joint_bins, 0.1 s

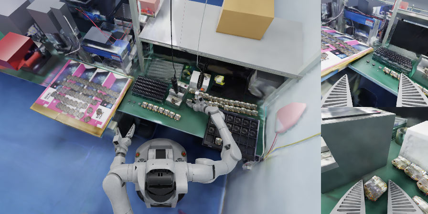R joints -52 -55 -22 -92 42 -37 22, 665 -265 28, 65 41 -64, 54 -84 1, 57. L joints 140 -17 -10 -168 -16 31 -12, 359 260 177, 94 0 -35, 11 -95 29, 119. Camera -105 -6 1406, 46 0 -89, 0 -100 -1

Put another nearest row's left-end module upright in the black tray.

128 128 129 127 129 127 127 101 128 128 128 128 128 128 128 253
